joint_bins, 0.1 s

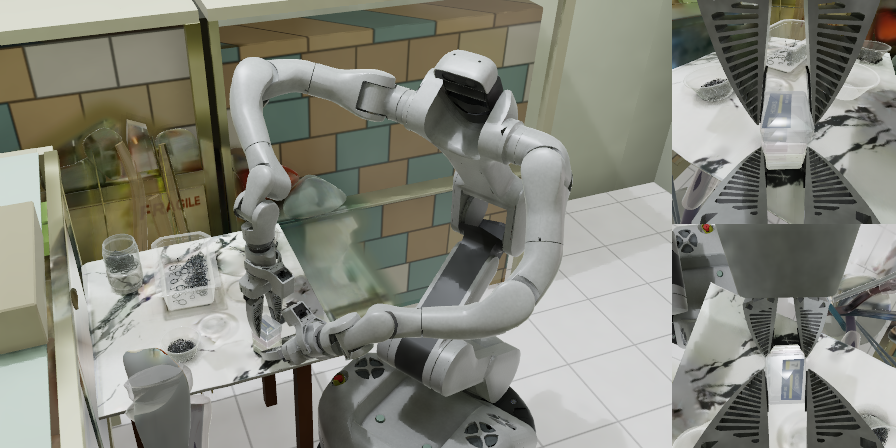R joints 64 -54 -135 -121 46 -53 37, 425 -244 83, 0 0 -100, 100 -8 0, 50. L joints 9 22 68 -85 -19 26 -44, 428 -218 22, -6 -77 -64, -100 8 0, 52. Base. Camera 1316 727 1276, -63 -53 -56, -64 77 0

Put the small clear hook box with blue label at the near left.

130 124 136 122 144 113 119 85 128 128 128 128 128 128 128 94 128 128 128
